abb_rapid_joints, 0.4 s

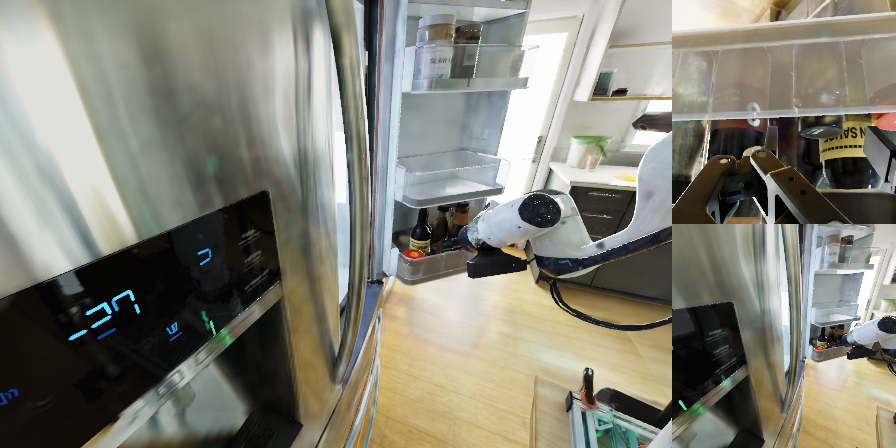R joints -32 -14 -12 -146 -92 176 91, 446 -323 173, 51 -54 -67, 72 69 -1, 65. Camera 322 455 607, 52 -74 -43, -82 -57 -3
MoveAbsJ [-32.3,-14.3,-11.5,-145.8,-91.9,176.4,91.0], vmax, fine, tool0;
g_MoveTo 64.9;

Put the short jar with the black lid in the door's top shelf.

MoveAbsJ [-32.3,-11.7,-11.5,-142.7,-92.3,177.5,91.4], vmax, fine, tool0;
